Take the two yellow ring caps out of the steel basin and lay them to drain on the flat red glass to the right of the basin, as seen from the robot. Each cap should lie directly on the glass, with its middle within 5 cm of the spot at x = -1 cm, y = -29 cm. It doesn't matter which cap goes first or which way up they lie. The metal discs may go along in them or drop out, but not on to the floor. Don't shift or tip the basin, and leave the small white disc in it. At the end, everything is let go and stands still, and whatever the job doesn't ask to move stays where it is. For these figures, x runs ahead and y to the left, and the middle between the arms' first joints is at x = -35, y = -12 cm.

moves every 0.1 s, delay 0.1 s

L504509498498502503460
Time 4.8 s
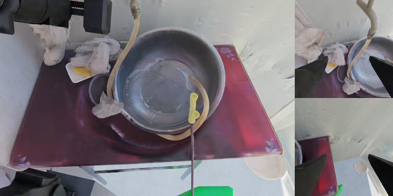C557 R616561314518562576598499479086 L465563344516565575598500479086

L509519497496503506460
L516533495493505510460
L520542494491507512479
L524552492488510514500
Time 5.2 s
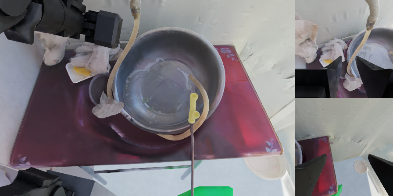C557 R616561314518562576598499479086 L469572343513571569596507474028

L526557491487511516500
L529559490487512516500
L530558489487512515500
L530557489487512513500
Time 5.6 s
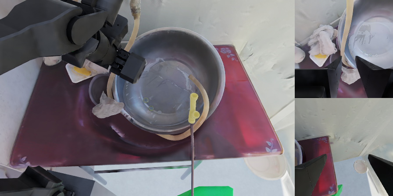C557 R616561314518562576598499479086 L480595338507584554587521456027

L530557489487512512500
L532555489486513511500
L533555489484514511500
L531548492482516509500
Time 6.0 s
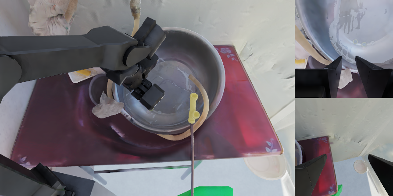C557 R616561314518562576598499479086 L492618334499593536574525437027

L529542495481517507500
L523533500479518503500
L518525504478518500500
L510520505484512499500
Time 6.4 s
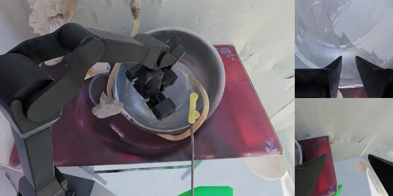C557 R616561314518562576598499479086 L503634332497599510554510417028

L506518503492506499500
L502511501497502499500
L500503501
hold
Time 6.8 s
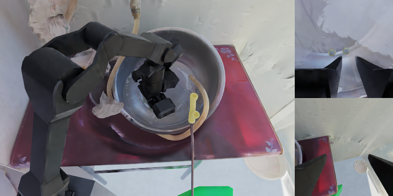C557 R616561314518562576598499479086 L505640333498600498547499412028

hold
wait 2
L501507501
L501514500
L501518500
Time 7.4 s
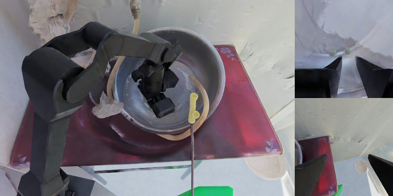C557 R616561314518562576598499479086 L505641334499600498547499412028

L501517500
L500514500
L500511500
L499507500
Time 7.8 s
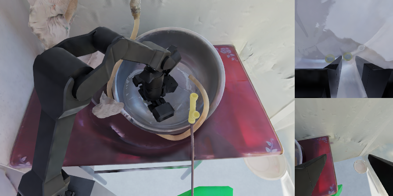C557 R616561314518562576598499479086 L505647334499600498547499412028

L500504499
L499502499500500501485
L499501500500500500485
L499501500500500500494
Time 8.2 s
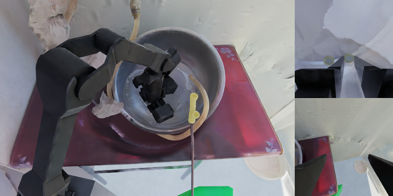C557 R616561314518562576598499479086 L505649334499600498547499412018

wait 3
L500501500500500500506
L500500500
hold
hold
L501493500
L501485500
L508473505500502498500
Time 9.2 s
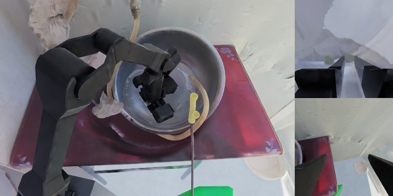C557 R616561314518562576598499479086 L505647334499600498547499412017

L512466508499503497500
L521458512499505494500
L525454514499506493500
L528449516499508490500
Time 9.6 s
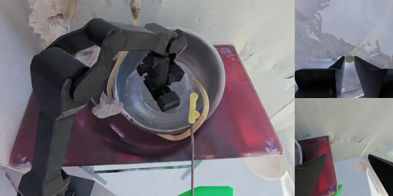C557 R616561314518562576598499479086 L511634337503600496543495410017

L528446515499509488500
L527443510501510486500
L526441505503510485500
L530444496505511486500
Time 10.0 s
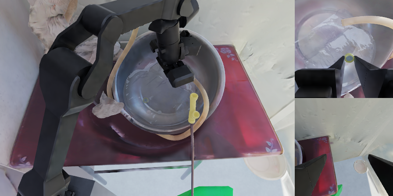C557 R616561314518562576598499479086 L522612343520598495530489405017

L534447488507512486500
L542460479509514489500
L547470473510514491500
L552487469511514494500
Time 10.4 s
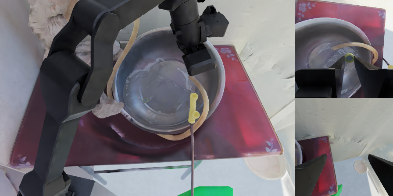C557 R616561314518562576598499479086 L537594337536593499511494401017

L553500470512514495500
L551517472512514498500
L549526474512514500500
L543532478511513502500
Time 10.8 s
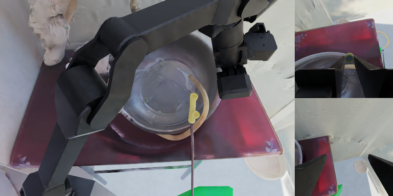C557 R616561314518562576598499479086 L558597325541591505491510401017

L539534480510511502500
L534534482509510502500
L531534483508509502500
L525531486507507502500
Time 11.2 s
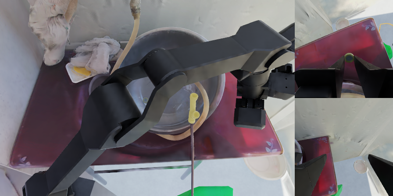C557 R616561314518562576598499479086 L573611316540591511475522406017

L521529490506506502500
L516527492504505501500
L512525494503503501500
L508521496
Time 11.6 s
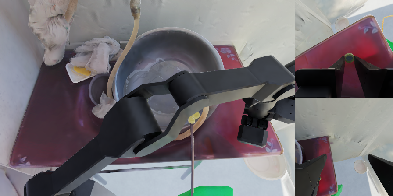C557 R616561314518562576598499479086 L580624312538591514467528410017

L505518497501501500500
L503514498
L502510499
L501504500
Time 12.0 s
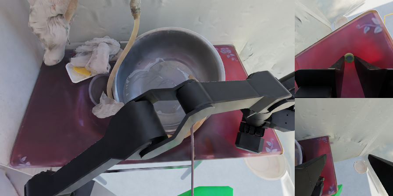C557 R616561314518562576598499479086 L582630311538591515466529411017

hold
hold
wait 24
L500502500
L500505499
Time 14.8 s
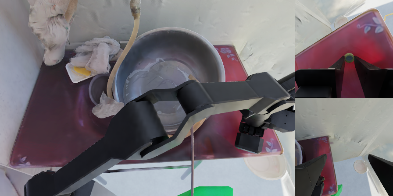C557 R616561314518562576598499479086 L582631311538591515466529411017

L500504500500501500516
L500501500500500500516
L499501501500500500509
hold
